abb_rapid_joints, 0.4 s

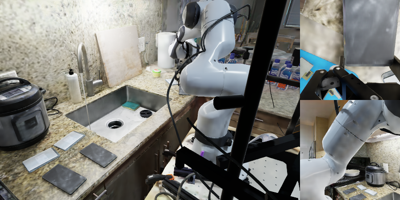R joints -67 44 5 -92 -6 135 12, 316 -613 10, -2 1 -100, 94 35 -2, 75. Camera -89 639 577, 42 -78 -47, -88 -48 0
MoveAbsJ [-67.0,44.1,5.4,-91.5,-6.5,134.6,11.7], vmax, fine, tool0;
g_MoveTo 74.7;

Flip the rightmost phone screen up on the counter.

MoveAbsJ [-67.4,43.1,5.8,-93.9,-5.8,136.5,11.7], vmax, fine, tool0;
g_MoveTo 60.7;
